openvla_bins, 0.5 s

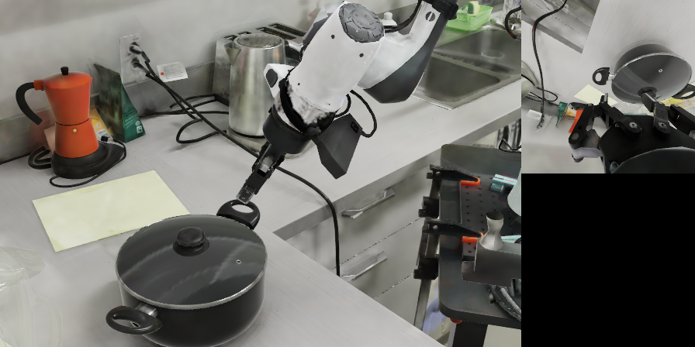R -17 20 1063, -44 65 62, -31 54 -78, 75. Camera 751, 0 -87 -50

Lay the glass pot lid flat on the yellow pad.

103 137 99 124 117 134 217
